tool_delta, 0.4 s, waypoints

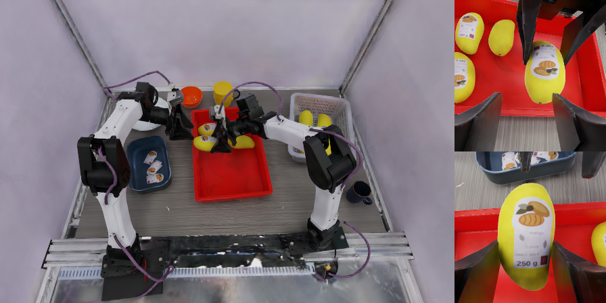R -50 775 513, -91 41 -8, -6 5 100, 53. L -128 736 544, 94 34 3, 11 -25 -96, 58. Camera 923, 0 85 52, 100 0 0

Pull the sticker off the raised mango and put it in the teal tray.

R500513502493500498460 L504511506494505495501
